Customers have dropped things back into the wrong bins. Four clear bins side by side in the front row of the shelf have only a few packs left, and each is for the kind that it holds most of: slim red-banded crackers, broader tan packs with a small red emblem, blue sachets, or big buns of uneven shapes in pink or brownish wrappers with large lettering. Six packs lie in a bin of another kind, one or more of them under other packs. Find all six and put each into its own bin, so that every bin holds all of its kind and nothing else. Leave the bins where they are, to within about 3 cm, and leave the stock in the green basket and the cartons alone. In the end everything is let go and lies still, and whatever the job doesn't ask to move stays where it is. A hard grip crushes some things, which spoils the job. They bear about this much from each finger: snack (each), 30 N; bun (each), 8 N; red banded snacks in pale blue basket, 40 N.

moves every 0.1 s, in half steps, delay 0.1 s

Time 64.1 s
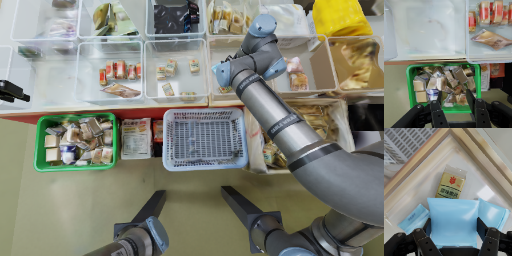C580 R564676349500600500425500566078 L360618289500600500600500506047

R593554605499528499500
R570552575500520500500
R548546548500514500500
R529534528499508501509
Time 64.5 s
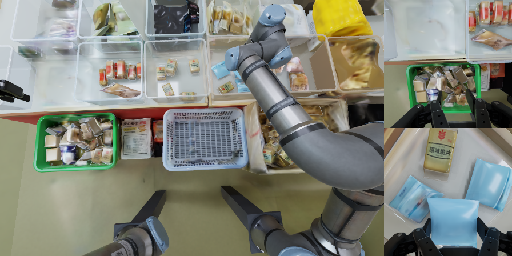C580 R573681360500600500432500573078 L360618289500600500600500506047

R517524514499506501509
R509516505497504500509
R506510503497502500509
R503508500
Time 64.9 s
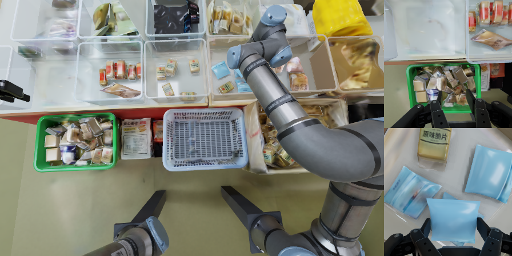C580 R576684363500600500434500575087 L360618289500600500600500506047

R503508500
R501506499
R501504499
hold
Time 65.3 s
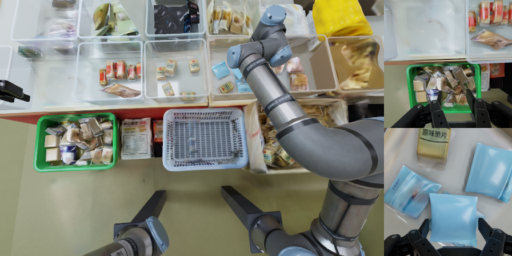C580 R576684363500600499434501575087 L360618289500600500600500506047

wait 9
R500486500
R500474500
R490442488499502504500
R480414475496504507500
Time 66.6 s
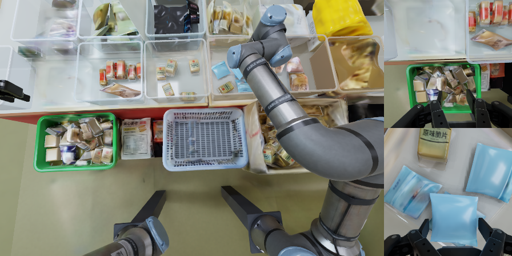C580 R576683363500600499434501575087 L360618289500600500600500506047

R456406444490510516476
R434408418486514523476
R411434385478520532476
R392456358474526539490
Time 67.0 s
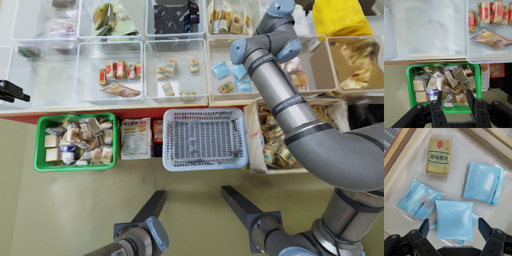C580 R570672356493600495437499578078 L360618289500600500600500506047

R389474356471526539485
R393486360471524539500
R414492387477520530500
R434496412481514523500
